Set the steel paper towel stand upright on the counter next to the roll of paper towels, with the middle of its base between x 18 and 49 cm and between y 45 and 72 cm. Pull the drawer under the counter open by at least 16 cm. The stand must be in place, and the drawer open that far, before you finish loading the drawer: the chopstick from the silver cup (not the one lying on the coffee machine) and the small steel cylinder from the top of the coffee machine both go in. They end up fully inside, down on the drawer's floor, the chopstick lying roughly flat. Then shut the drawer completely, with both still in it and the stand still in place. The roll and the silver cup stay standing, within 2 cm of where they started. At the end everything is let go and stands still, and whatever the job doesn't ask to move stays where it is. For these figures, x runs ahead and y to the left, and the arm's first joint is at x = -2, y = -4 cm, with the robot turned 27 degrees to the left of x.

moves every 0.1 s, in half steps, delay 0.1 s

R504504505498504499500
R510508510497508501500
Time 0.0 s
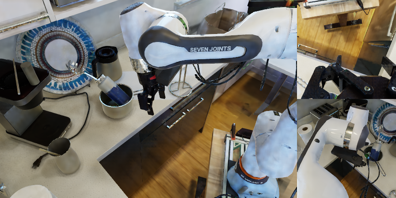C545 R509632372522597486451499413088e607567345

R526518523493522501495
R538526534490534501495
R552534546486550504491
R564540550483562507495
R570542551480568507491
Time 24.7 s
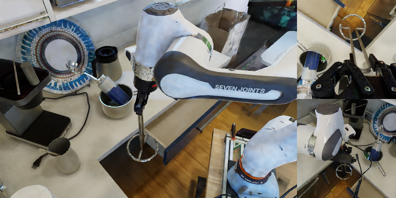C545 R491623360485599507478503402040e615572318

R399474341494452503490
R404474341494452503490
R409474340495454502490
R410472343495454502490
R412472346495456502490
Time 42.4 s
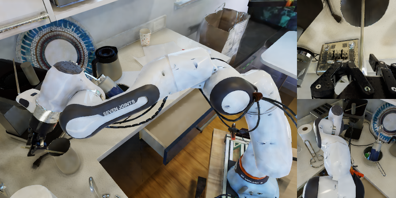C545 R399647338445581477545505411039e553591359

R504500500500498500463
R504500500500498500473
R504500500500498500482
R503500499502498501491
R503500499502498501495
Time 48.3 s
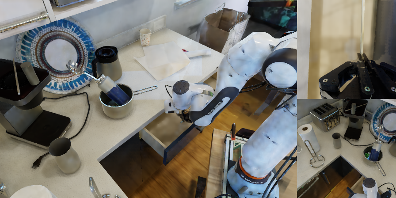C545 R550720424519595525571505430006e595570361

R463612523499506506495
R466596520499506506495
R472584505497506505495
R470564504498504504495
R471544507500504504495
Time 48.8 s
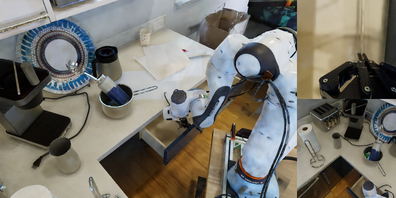C545 R549736426518595525571505429006e586576376

R471528507500504504495
R472518510502504505495
R472514510502504505495
R472512510502504505495
R472512510502504505495
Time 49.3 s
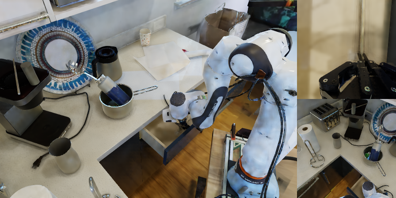C545 R549739425518595524570504429006e584579379

R475512512
R481510510
R490506506
R496502503
hold
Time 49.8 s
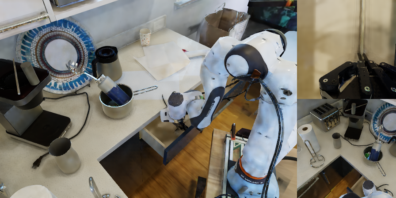C545 R545741426517596524569506428006e582580381

R502496501
R503496499
R501496498
R501496498
R501496498
R501496498
R501496498
R501496498
R501496498
R501496498
R503496499
R503496499
R503496499
R504498497
R504498497
R504500497
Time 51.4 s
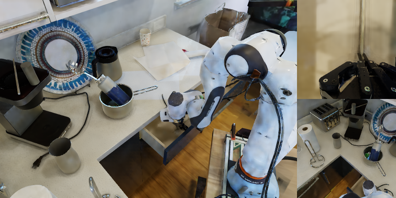C545 R545740427516596524569507428006e582580381

hold
hold
hold
hold
R500500500500500500514
R500500500500500500513
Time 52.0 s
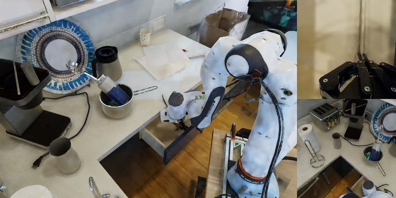C545 R545740426516596524569506428006e582580381

R500500500500500500512
hold
hold
hold
hold
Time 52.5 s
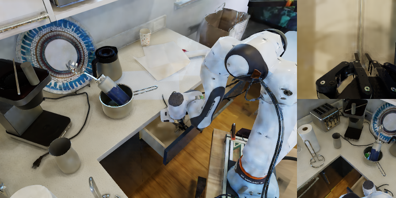C545 R545740426516596524569506428019e582580380

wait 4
R500486500
R500474500
R500438500
R503406499
R505376498
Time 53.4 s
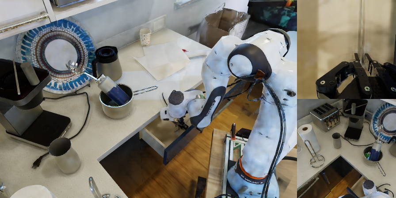C545 R544736427515596524569507428019e585578377

R512356495
R515348492
R517348489
R511350483498498499500
R501354478495498502500
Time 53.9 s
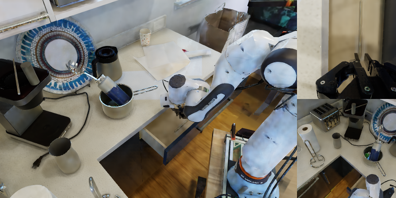C545 R544712429516596525568508427019e597569357

R473358461491500509504
R450360450485500515500
R419368439480502525510
R397372433476504532507
R384380429471506537511
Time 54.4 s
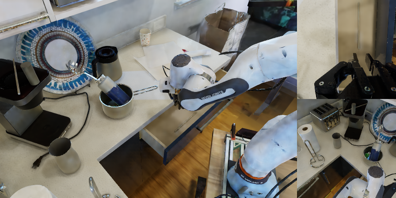C545 R537686422507597521565511425027e611567339

R376384427470506538506
R372386426469504540511
R372388426469504540507
R372386426468504539511
R371386428468504539506
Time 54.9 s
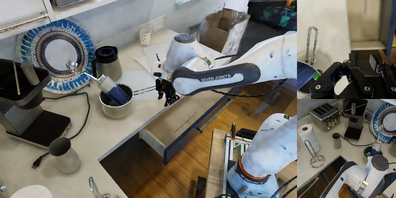C545 R515664409482598508556517419044e619568335

R367384431468506539511
R365384434468506539506
R361384441468506538511
R356386447468508538506
R348388461468510539507
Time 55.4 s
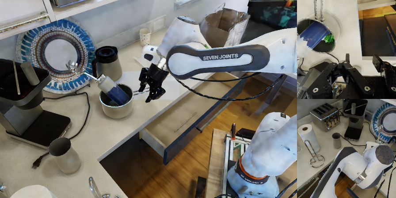C545 R493642397457590494549518414058e620568337

R341392471468510539500
R333394485469510540500
R328396494469510540500
R324396503470510538500
R323398509472510539500
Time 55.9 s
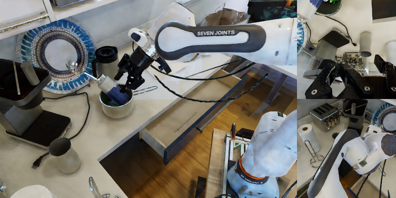C545 R469620391435574484539514409062e614567342

R320398514472510539500
R318398518473508542500
R315406519475508543500
R312414517475508543500
R318448509479506539500
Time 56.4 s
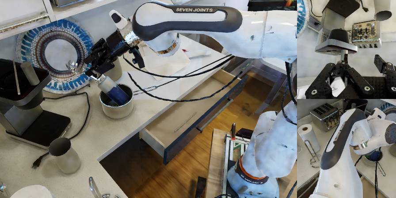C545 R442600391417551479528506404062e600568349

R325476501481506535500
R356502498487504529500
R386512498490504522500
R421512503497502514500
R447504506499500511500
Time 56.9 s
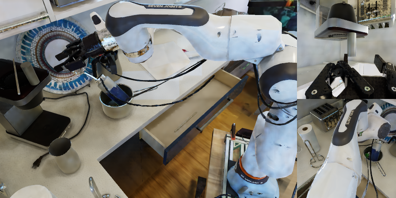C545 R420596390409534478524500403062e584571354

R463498505501500507500
R470498504501500507500
R471502503
R473506504
R476510503
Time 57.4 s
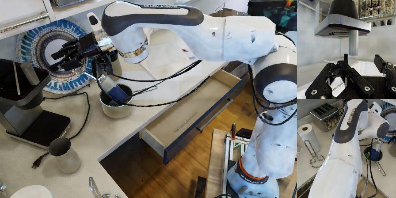C545 R417595390408531478524500403062e581573355

R480508503
R488504501
R496498500
R501494498
R504494497
